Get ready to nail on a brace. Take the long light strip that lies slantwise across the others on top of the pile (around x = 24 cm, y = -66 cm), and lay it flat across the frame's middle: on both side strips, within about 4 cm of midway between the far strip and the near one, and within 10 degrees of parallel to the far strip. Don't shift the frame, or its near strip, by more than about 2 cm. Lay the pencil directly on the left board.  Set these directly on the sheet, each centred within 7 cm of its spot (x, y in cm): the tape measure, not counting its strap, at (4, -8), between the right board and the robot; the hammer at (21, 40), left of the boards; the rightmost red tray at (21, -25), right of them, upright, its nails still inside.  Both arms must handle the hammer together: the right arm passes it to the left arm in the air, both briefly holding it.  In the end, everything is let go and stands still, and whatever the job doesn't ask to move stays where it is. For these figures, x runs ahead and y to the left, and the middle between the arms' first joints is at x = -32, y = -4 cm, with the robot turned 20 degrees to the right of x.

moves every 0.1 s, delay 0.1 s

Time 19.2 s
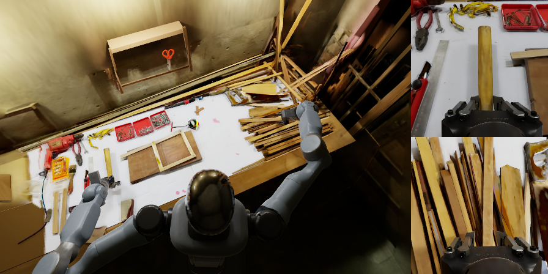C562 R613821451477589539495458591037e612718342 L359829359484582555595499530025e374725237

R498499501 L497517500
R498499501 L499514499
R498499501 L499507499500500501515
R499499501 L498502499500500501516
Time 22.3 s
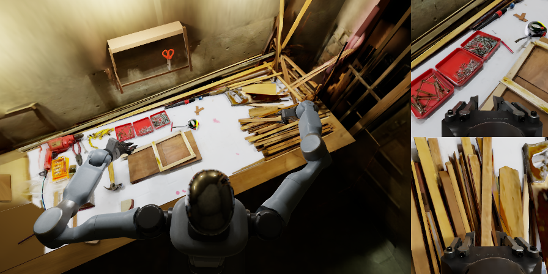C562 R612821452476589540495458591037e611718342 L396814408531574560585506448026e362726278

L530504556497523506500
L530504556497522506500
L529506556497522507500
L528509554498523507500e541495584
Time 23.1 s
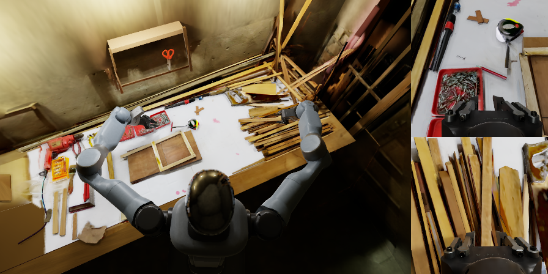C562 R612821452476589540495458591037e611718342 L424824446546583531543510410026e379730335

L498509505
L498503502
L499499501
hold
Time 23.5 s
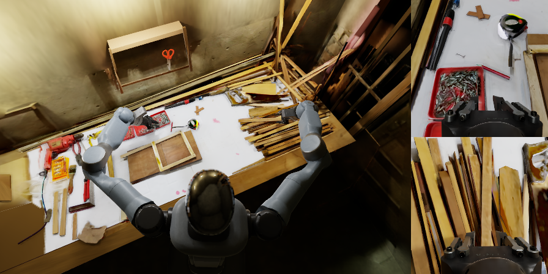C562 R612821452476589540495458591037e611718342 L425828447545583531543510410026e382732338

hold
L502505503
L505510505
L510516506
L511519507
L509516506
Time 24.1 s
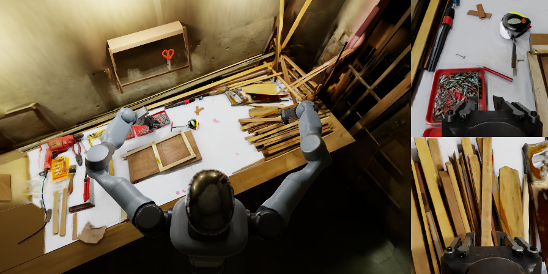C562 R612821452476589540495458591037e611718342 L427832450546583532543510410026e384734341

L506512504
L502506503500499500474e505497505
L501503501500499500474e502495503
L498500500500500500483
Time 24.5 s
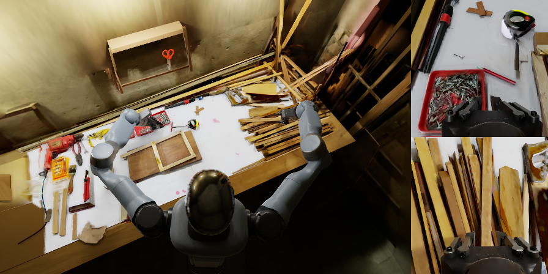C562 R612821452476589540494458591037e611718342 L430836451546583532544510411009e387735344

hold
hold
hold
L500492500
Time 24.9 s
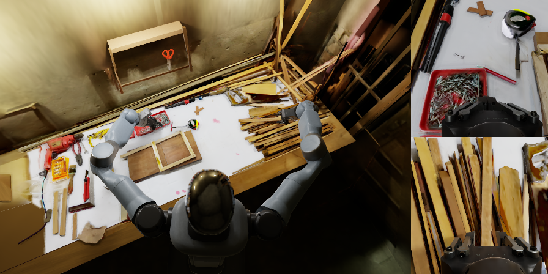C562 R612821452476589540494458591037e611718342 L429836451546583532544510411002e387735344

L500485500
L500469500
L501459499
L502463501
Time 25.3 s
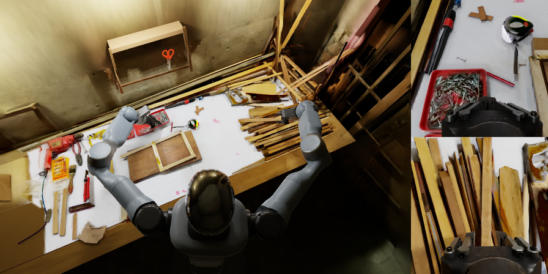C562 R612821452476589540494458591037e611718342 L429828451545583532544509411002e386732343

L503474500
L502489499
L501495500
hold
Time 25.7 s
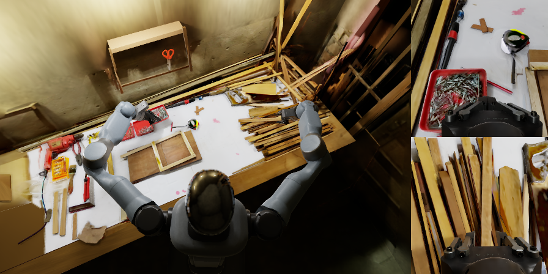C562 R612821452476589540494458591037e611718342 L429820451546583532544510411002e384727341

hold
L508499496
L515499493
L534498485
L549497478500502500499
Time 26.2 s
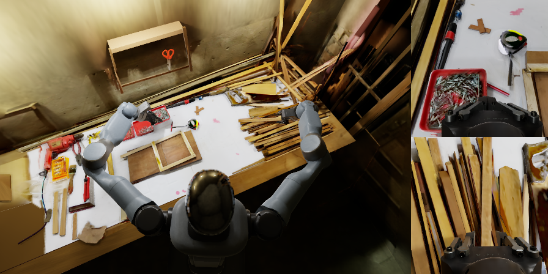C562 R612821452476589540494458591037e611718342 L433820450545583532545510411002e383727340

L564497471500504499499
L568496469500503499499
L568497468
L568497467500503499499
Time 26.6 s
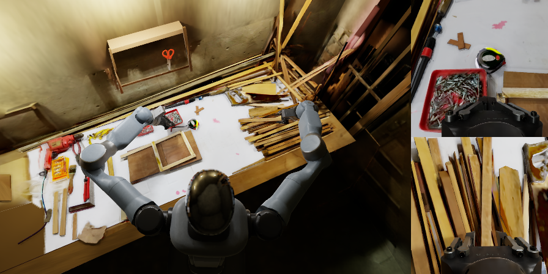C562 R612821452476589540494458591037e611718342 L455819441545583532544510411002e383726340

L570498466500504499499
L568499466500503500499e516495516
L568498467500503500499e521491520
L566497468500504500499
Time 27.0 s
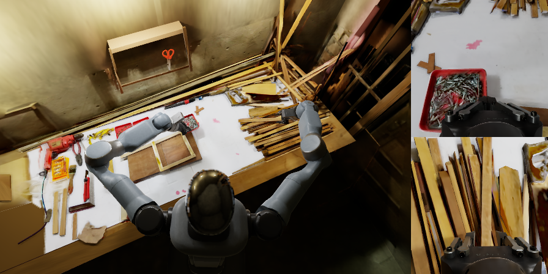C562 R612821452476589540494458591037e611718342 L482819431546583531543510410002e387727344

L565498469500503500499
L565499468
L566500466500503499499e537492524
L565500467500503499499e543487525
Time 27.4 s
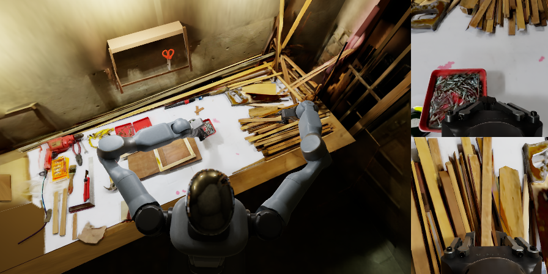C562 R612821452476589540494458591037e611718342 L508818420547583530541510409002e398728353

L544520479
L527541487
L507545494e522508510
L502532499e518496508
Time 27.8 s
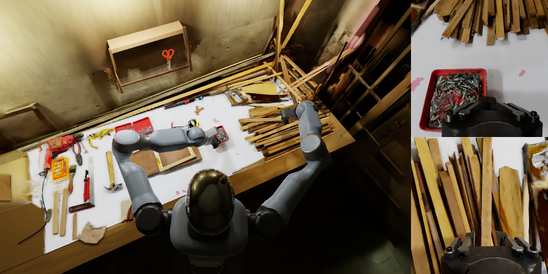C562 R612821452476589540494458591037e611718342 L525828412548583529538510408002e410728361

L499516505
L498512504
L500507501500500500521
L500503500500500500521e506494502
